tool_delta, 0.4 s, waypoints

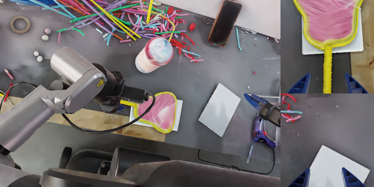R 583 712 122, -26 75 61, 95 31 2, 40. L 130 765 106, 52 85 -10, -17 -1 -98, 44. Camera 844, 24 96 16, 97 -24 0

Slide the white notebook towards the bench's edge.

R488504509506489511499 L513499454506506492501
